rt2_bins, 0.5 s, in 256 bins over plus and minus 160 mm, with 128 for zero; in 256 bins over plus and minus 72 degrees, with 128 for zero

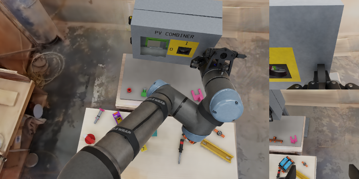R 368 -396 1329, 48 0 -88, 0 -100 1, 88. L 631 -151 1129, 82 -8 -57, -10 -99 -1, 14. Camera 247 80 1769, 35 5 -94, 5 -100 -3

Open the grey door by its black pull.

0 128 128 128 128 128 128 0 122 131 129 128 128 125 255
